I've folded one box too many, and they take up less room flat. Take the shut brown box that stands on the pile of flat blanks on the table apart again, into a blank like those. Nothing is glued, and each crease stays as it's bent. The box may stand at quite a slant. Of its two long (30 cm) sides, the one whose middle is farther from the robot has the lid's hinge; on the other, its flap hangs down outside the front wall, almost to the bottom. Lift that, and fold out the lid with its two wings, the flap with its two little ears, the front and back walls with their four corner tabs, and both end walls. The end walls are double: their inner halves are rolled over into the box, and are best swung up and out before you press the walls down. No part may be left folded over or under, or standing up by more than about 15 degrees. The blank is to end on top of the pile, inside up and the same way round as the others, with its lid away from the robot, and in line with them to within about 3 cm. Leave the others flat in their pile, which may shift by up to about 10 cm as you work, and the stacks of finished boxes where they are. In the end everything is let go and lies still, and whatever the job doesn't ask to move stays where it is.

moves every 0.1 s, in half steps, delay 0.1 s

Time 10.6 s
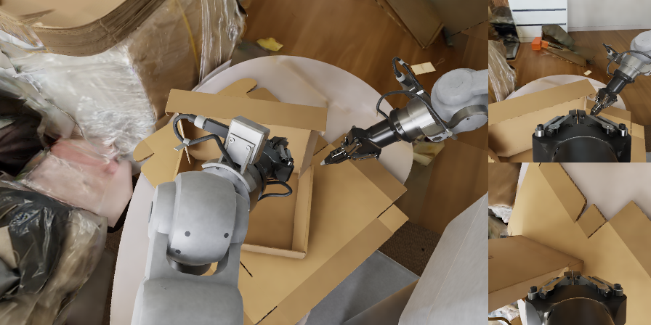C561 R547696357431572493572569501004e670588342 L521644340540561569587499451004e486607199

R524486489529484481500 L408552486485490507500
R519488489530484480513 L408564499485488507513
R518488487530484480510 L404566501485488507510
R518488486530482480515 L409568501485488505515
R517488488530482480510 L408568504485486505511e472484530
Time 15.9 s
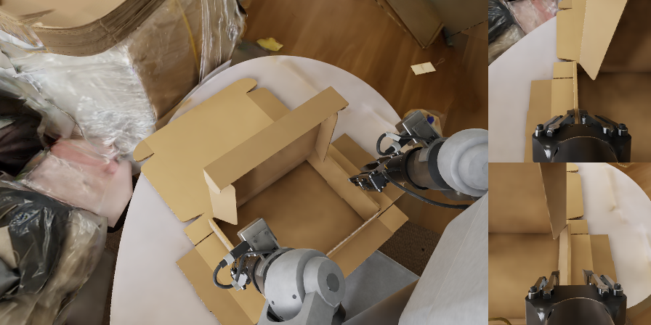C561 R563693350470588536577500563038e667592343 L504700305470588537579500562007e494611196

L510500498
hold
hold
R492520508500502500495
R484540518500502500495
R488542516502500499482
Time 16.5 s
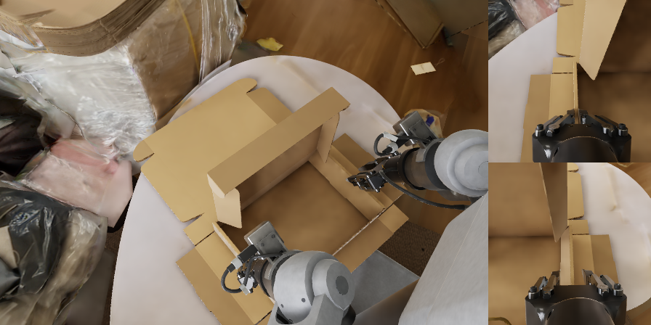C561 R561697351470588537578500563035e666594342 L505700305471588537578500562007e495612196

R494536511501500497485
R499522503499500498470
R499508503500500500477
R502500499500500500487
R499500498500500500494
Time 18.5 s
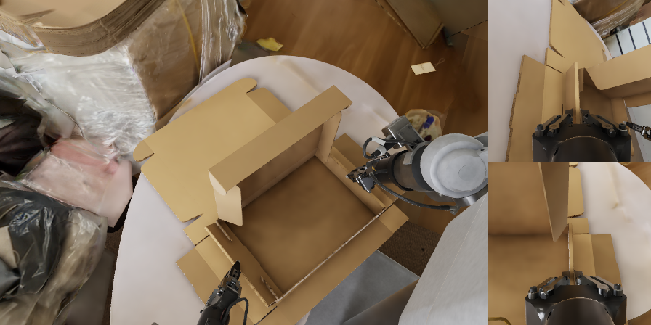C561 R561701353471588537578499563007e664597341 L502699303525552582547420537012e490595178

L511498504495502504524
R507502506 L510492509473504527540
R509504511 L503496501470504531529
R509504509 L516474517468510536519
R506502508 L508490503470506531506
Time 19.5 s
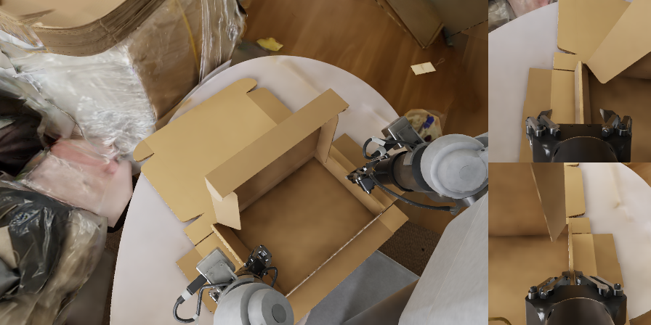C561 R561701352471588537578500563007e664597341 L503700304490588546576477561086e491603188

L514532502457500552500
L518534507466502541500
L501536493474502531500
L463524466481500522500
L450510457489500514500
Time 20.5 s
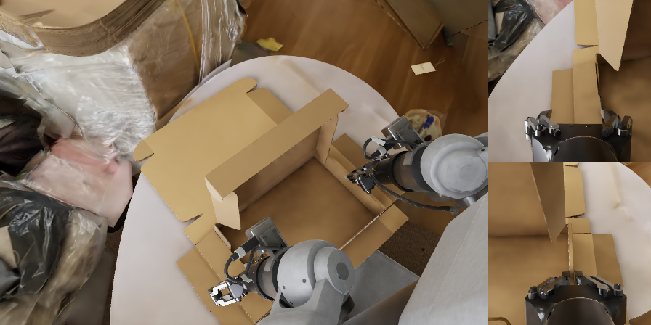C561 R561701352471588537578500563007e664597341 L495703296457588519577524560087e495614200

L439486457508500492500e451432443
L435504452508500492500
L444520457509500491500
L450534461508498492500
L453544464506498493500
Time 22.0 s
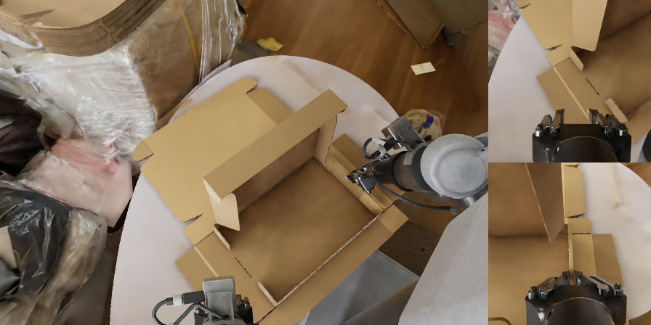C561 R561701352471588537578499563007e664597341 L498694286499590545600500503038e478581179

L605500519502586499500e453490561
L602504518503586501500
L601504521503586501500
L601506521503586501500
L575520530501550502500
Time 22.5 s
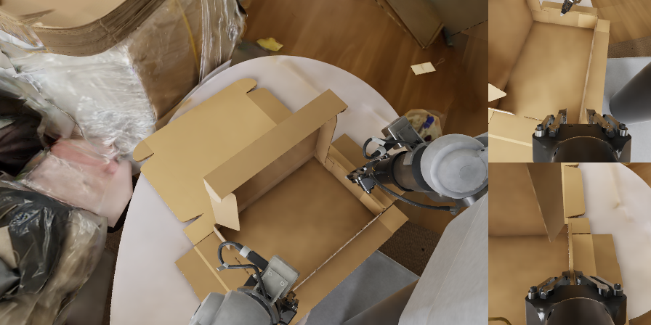C561 R561701352471588537578499563007e664597341 L529693292536588532566500425032e468582196

L547538536499514503500
L528548523498500501486
L519548513500500500486
L503532503500498500472
L499514498498498501479
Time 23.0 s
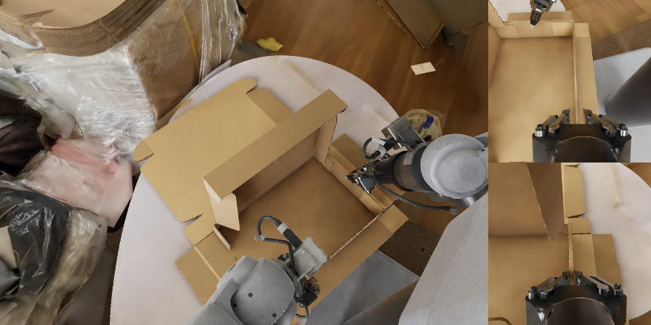C561 R561701352471588537578499563007e664597341 L538701297538588529562500421011e467589210

L495506498499500503489e496496506
L495504498
L495504498
L495504498
L495504498
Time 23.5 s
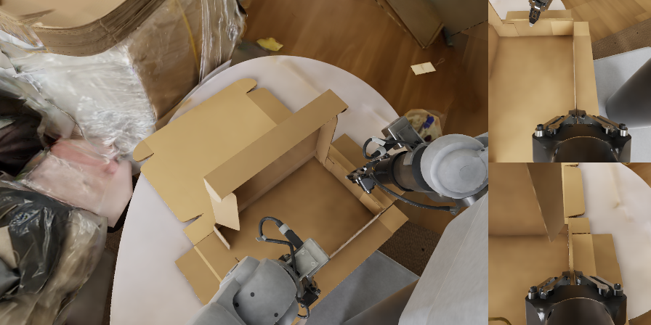C561 R561701352471588537578499563007e665596342 L537702298537588529562500421002e467589211

L495502498
L495502498
L497502497
L497502499
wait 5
R498500501493500510506
R498498501485500520500
R503498501476500530507
R506498504471500537500
R505496502466500541508
R507498501464500542500
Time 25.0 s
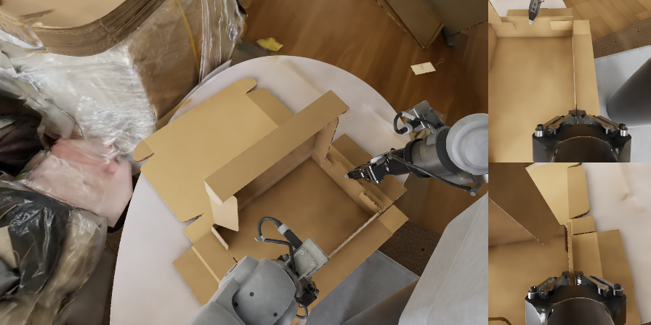C561 R560700353449584520574530560008e670583348 L537702297537588529562500421002e467589211

R507500501465498544508
R511502504465498544500 L504500498
R511502504466500541500 L504500500
R511504504465500540500e499542468 L504500500
R507506501475500528500e495542469 L504500500
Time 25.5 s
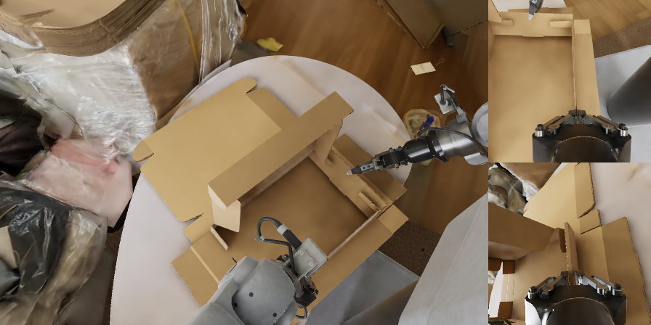C561 R562699353420560496553573544011e672577350 L536702297537588529562500421002e467589211

R504504500485502520500 L504500500
R501502497495500504524 L504500500
R500500496504500494524 L504500500
R495496494524500470540 L504500500
R495494494526500469530 L504500500
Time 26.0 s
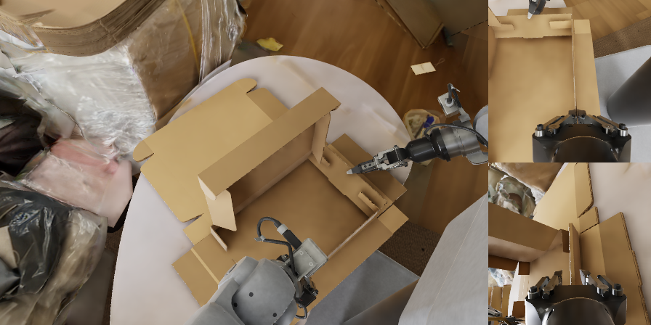C561 R563701355418557495551576541035e672581347 L536702297537588529562500421002e467589211

R478474481527496466519 L504500500
R493488490525500467506 L504500500
R477486477528498465529 L504500500
R490500483528500465529 L504500500
R475494478531498462521 L504500500
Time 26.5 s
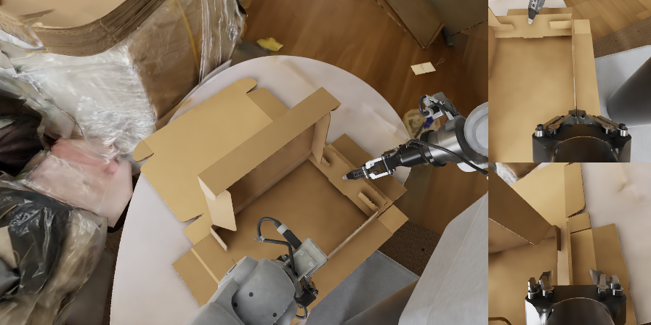C561 R563701354442581514571541557074e671579349 L536702297537588529562500421002e467589211

R484498488528500465506 L504500500
R470504481532500464500e459612433 L504500500
R485528487543500448500e428644407 L504500500
R487532486532500459500 L504500500
R500532500522500471500 L504500500
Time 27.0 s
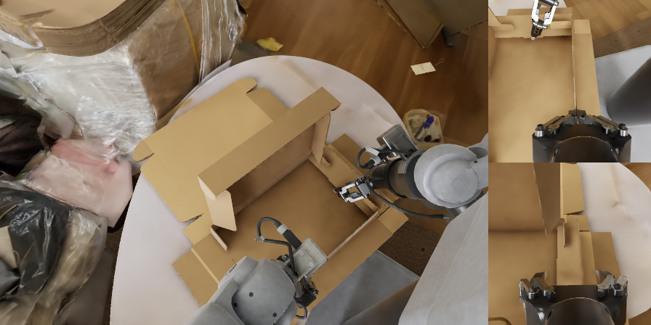C561 R561704352476588542578491562087e663601336 L536702297537588529562500421002e467589211

R535522528514500478500 L504500500
R547508536510498487500 L504500500
R552492543508500492500e529472507 L504500500
R541486528e530470500 L504500500
R535476524498500501500 L504500500
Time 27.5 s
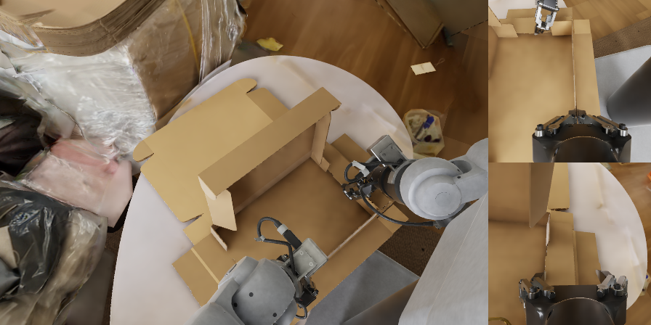C561 R569706358488585551575474560087e660605334 L536702297537588529562500421002e467589211

R542470530496500502500 L504500500
R546478534494500507500 L504500498
R549488537491500510500 L504500498
R555508539491500510500 L504500500
R553522540491500510500 L504500500
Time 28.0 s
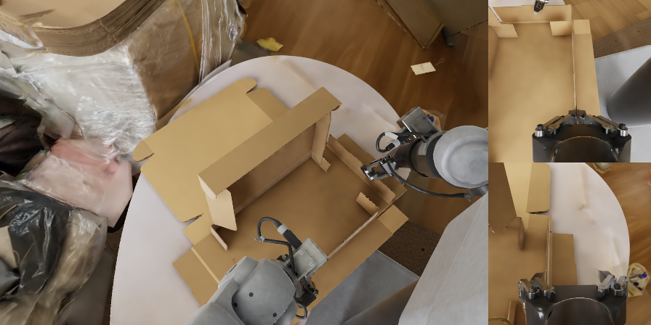C561 R580702368482587547577483562087e669590342 L536702297537588529562500421002e467589211

R550540533491500509500 L504500498
R542546530492500508500e511474506 L504500498
R527538516e506496493 L504500498
R518526507 L504500498
R504512500 L504500498
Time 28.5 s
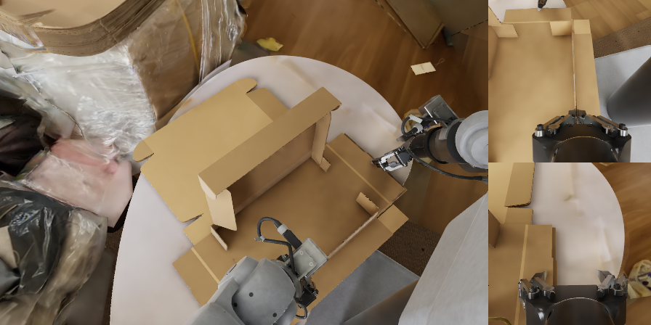C561 R587709373477588542577491563087e672581346 L536702297537588529562500421002e467589211

R502508499 L504500498
R487470486494500505481 L504500500
R473434473490500511481 L504500498
R453416464498498514476 L504500498
R446422456503498516486 L504500498
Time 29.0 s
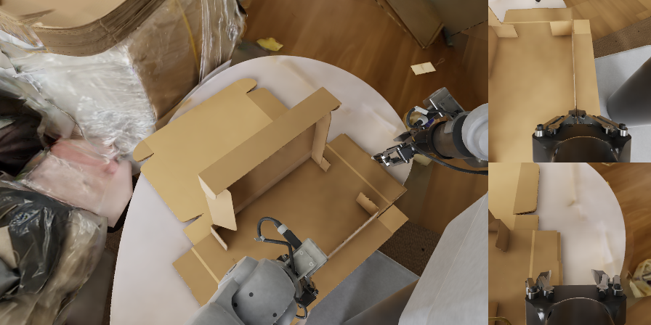C561 R584702371473587540578496563070e674578347 L536702297537588529562500421002e467589211

R438430449510500517489 L504500498
R435436448516500517495e510534443 L504500498
R430442441516500517495e507548431 L504500500
R431442448517500519500 L504500498
R431442448519500518495 L504500498
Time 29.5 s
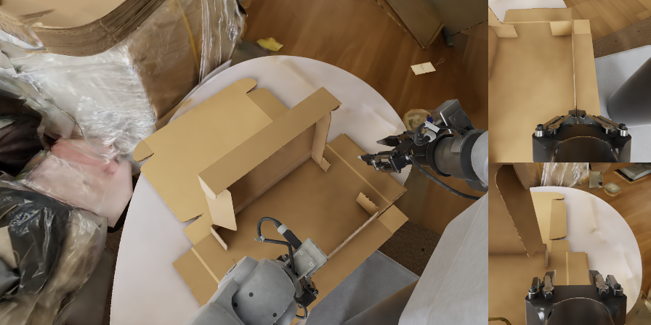C561 R568684360460576551578499563055e676582338 L536702297537588529562500421002e467589211

R433444447518500516500 L504500498
R446458458513500514500 L504500498
R463472471507500510500 L504500498
R485490485 L504500500
R495498494 L504500498
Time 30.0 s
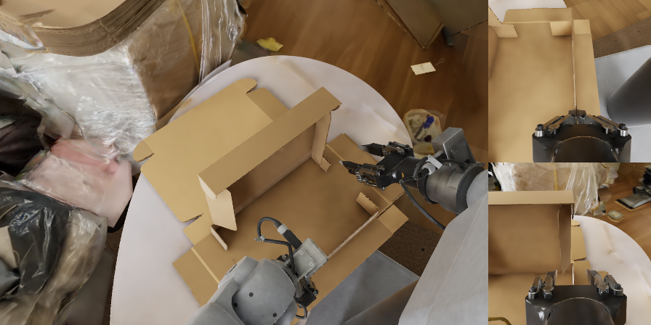C561 R555673351452564560578500563051e673591327 L536702297537588529562500421002e467589211

L504500498
L504500498
L504500498
L504500500
L504500498
L504500498
L504500498
L504500498
L504500500
L504500498
L504500498
R483500510 L504500498499500498529
R463498521 L504500498499500498529
R458496534 L509498491501498497533
R463498540 L513492485502498499517
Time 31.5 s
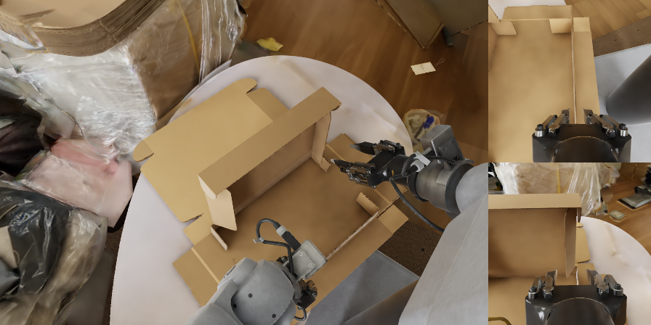C561 R550672353452565559578500563051e671595327 L536703296537588529562500422031e467589210

R465502544503498501488 L525496472502498499508
R464504547503498501488 L536500467
R472504545500500500474 L538516463e504504494
R476502544500502500480e484518503 L536526467e505510502
R491500530502500499465e496506500 L523530479
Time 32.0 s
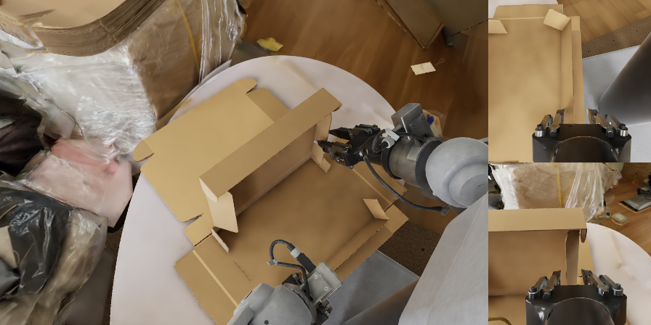C561 R543673363451564559577500564030e666600330 L542705289536588530563501422039e469589206

R505500517500500500474 L512528492
R516502512500500500486 L503516503
R516502512 L501506502
R503500521497502497500 L499506498
R490500531495502494500 L498506496
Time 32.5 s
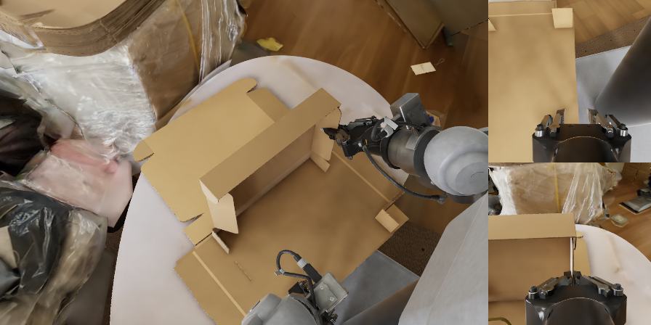C561 R543673367451565559577500564002e666599332 L544709288537588531563501422039e469591207

R469502553491502491498 L498506496
R458506569488502488498 L498506496e494496511
R447518583485502487498 L498506496e493496514
R440526590485502485498 L498506495
R439540593485504485498 L498506495
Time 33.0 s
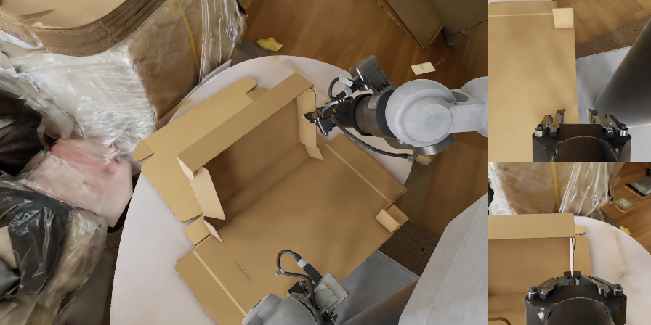C561 R534678378459577548576500565002e655607338 L544709288537588531563501422039e469591209

R437548596485504487498e402532574 L498506495
R450562586485504487498e409514582 L499506492
R459570575486502484498 L499504492
R474576555486502484498 L499504492
R487584539486504484498e437500546 L499506492e494494511
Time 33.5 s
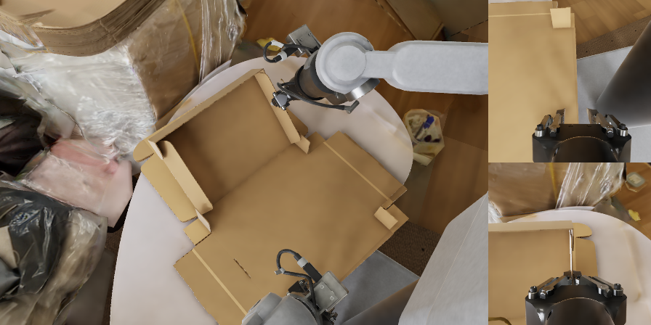C561 R519691395469588536576501565002e633615352 L544709289537588531563501422039e469591209

R503578521487502486498e457488546 L499506492e492494512
R512568508490500487498 L499506492
R519548498493502490523 L497492493
R517532490495502494523e499480527 L496478495
R499506512505496498540e495470544 L467474515500476500525
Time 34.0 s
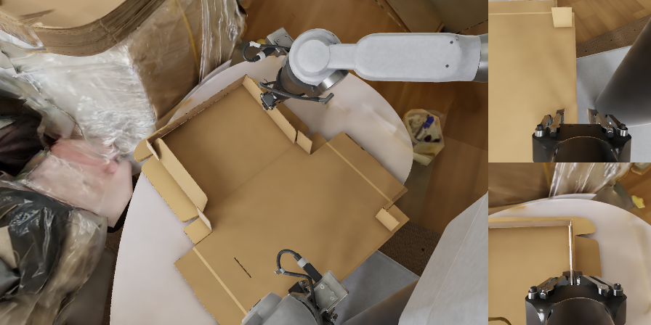C561 R517704399476593529577500563012e623614359 L544709287536588530563500422039e468590209

R482488543517490499537 L444472542504454500525
R470488546517490499540 L428478541505446502538
R470492546515492500539e472478535 L431478537507448501525
R456494559516494506530e467476539 L421482500505468502519
R449496573517496510517 L413484467503486501508e492444449
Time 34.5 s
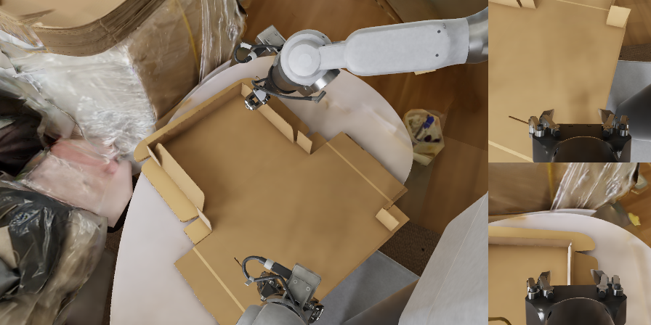C561 R511702409473588538573492568075e618609368 L528705292521588542587503450082e471588198

R449504573510498507506 L405492448503494501500e490434448
R450510566 L412496445
R462524558 L431516454
R472540545e442492513 L449528470
R489544525e459490512 L475526489
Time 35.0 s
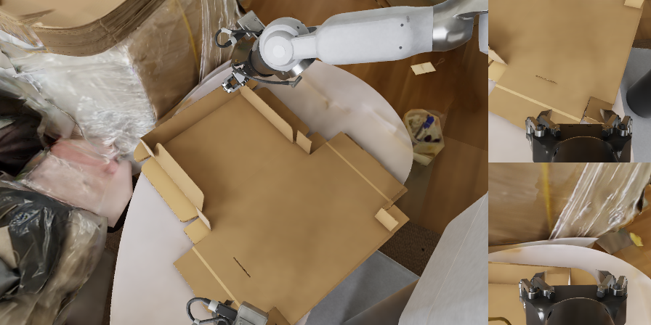C561 R498704424468585543572492569087e606608372 L509706280519588544589503454086e470577188

R499534518 L488520497
R501520506 L501508506
R501508502 L503500507
R502484499 L509482511
R503468497 L514464516
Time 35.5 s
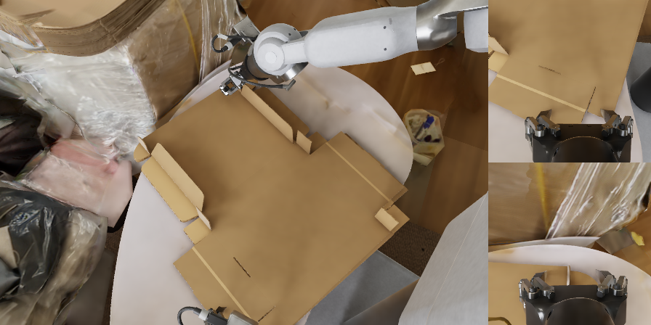C561 R498709426470585543572491569087e601607373 L507710278519588544589504454088e470578189

R502474499500496500500 L536458561
R500490500497494499500e502476523 L552460608504498498500
R503498501498492496500e499470527 L515468631504484500500
R500492509499490498500 L462478622503468501500
R502496504499490498500 L418488611502460504500
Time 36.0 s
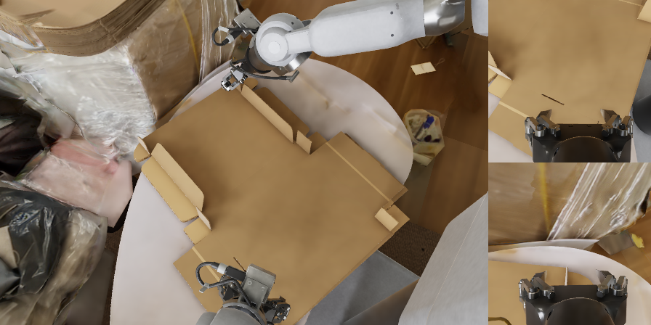C561 R498705426468586540568491573087e603602377 L509704297513589543594503466088e469585198

R504494505499490498500 L409490611502458504500
R500494500499490498500 L402492609500454504500
R502494504499490498500e500470524 L403492611500454504500
R504496505497490499500e501466526 L405492601500458504500e499528577
R510494513500490500500 L405492591500460504500e494516579
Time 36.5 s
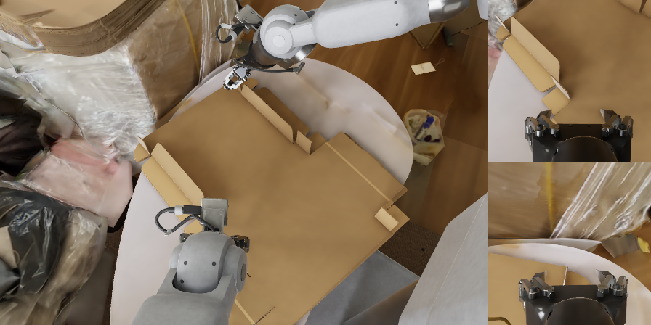C561 R499704427466587536561491579087e605597381 L486704321493591542600505504088e470593209

R539498533 L405492538502476505500
R565502552 L413494486503490503500
R566520554 L427514460e477460482
R549538535 L448526473e480468500
R525538513e491496504 L476524486
